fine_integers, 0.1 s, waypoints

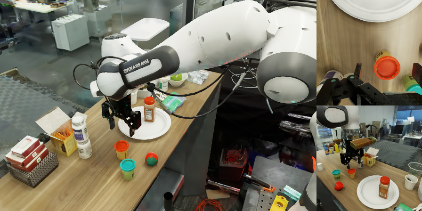R 649 63 99, 1 2 -100, -100 0 -1, 74. Camera 201 630 702, 39 -72 -57, -88 -47 0
64922,6280,9898,-22114,22022,206,7443

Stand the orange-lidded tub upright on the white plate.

63951,8822,9200,-22406,22013,-55,7395
